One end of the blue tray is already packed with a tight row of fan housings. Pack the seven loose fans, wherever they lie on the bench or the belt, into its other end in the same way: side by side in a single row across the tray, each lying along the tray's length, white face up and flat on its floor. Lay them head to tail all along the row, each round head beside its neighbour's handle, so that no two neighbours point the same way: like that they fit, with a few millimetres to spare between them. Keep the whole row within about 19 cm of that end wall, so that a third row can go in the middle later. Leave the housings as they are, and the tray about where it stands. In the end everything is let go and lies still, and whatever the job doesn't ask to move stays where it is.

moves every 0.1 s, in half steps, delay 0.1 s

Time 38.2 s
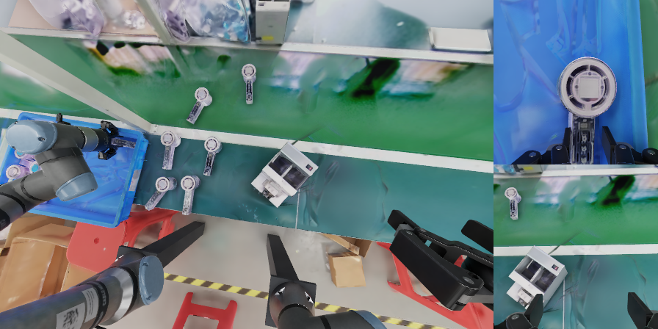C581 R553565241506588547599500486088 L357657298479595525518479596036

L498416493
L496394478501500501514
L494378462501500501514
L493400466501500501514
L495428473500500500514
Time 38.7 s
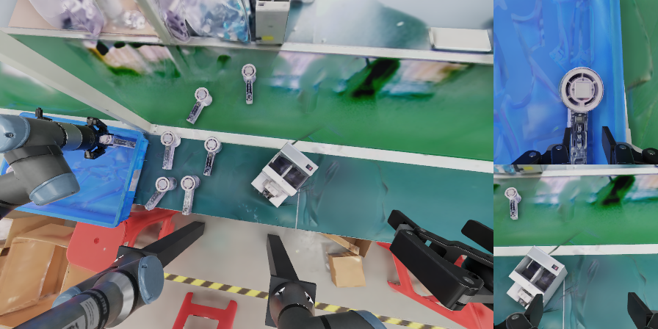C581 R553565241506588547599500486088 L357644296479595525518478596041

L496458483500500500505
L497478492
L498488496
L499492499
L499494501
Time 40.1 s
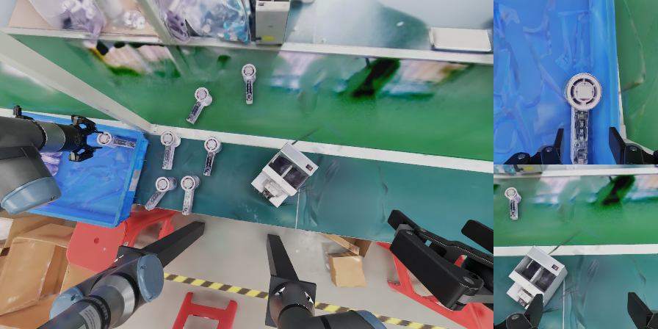C581 R553565241506588547599500486088 L356637294479594525518478596051

L541508467499480489500
L557510455499470486500
L572512441499462480500
L584514428498454479500
L592518416496448475500
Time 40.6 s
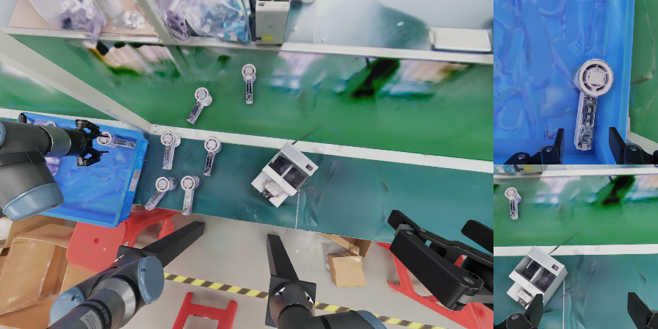C581 R553565241506588547599500486088 L362638289482596523505478597051

L599520406495442473500
L604522398493438472500
L605524390492434473500
L605524385490432475500
L602526382489432476500
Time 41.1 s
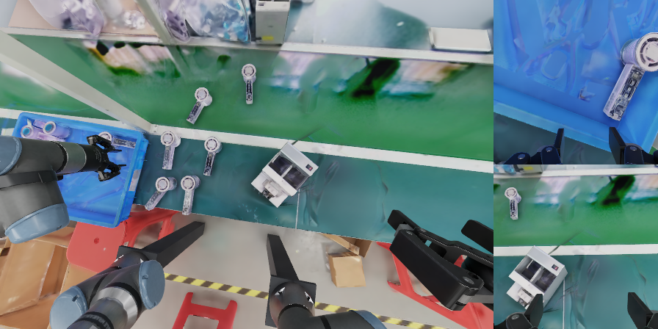C581 R553565241506588547599500486088 L377641275489598516473482594051

L596526379486432479500
L591528380486434482500
L584526384485436484500
L574526392485440487500
L565522402487446488500
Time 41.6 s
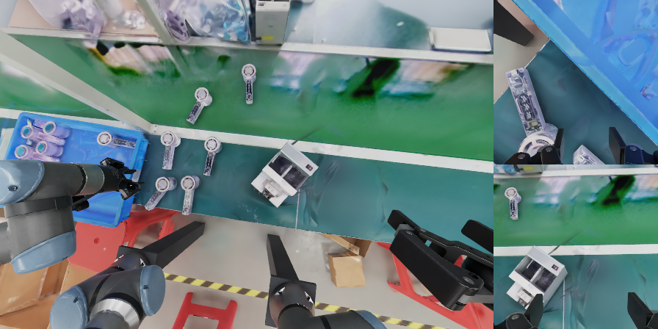C581 R553565241506588547599500486088 L391645258496600507440492580051

L554520414487454491500
L543516429490464493500
L532512448493474496500
L521508465494484497500
L512506478497490497500
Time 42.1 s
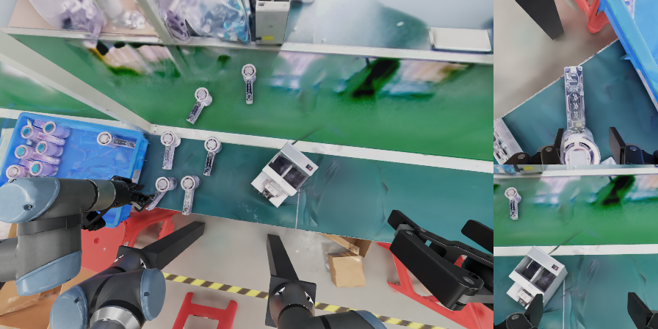C581 R553565241506588547599500486088 L399647246499600501424499565051

L506504487
L504504493
L501502496
hold
hold
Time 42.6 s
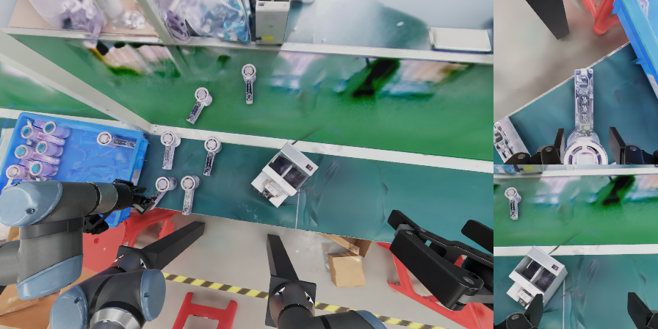C581 R553565241506588547599500486088 L400648245500600500422500562051

L499510499
L499520499
L499528499
L497532497
L499530499
L499524499
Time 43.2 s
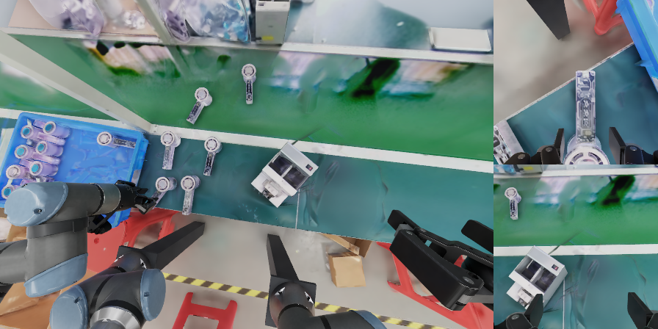C581 R553565241506588547599500486088 L400651244501600500421501562051

L499520499
L497518500
L497516500
L499516501
L499516501
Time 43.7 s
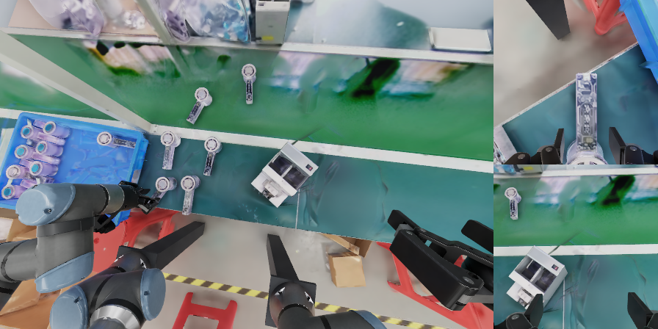C581 R553565241506588547599500486088 L399654244501600500421501562051

L499516501
L499516501
L500516503
L500516503
L501516501
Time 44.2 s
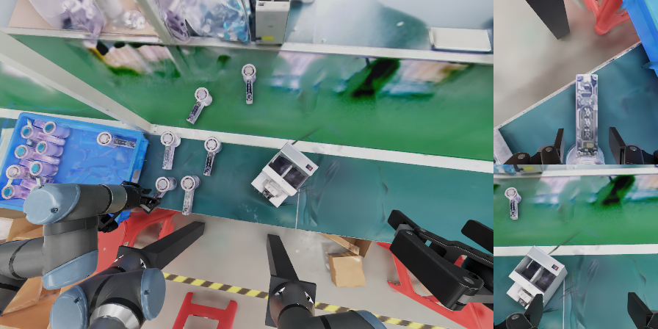C581 R553565241506588547599500486088 L399657244501600500421501562051

L501516501
L501516501
L501516501
L501514501
L500516500
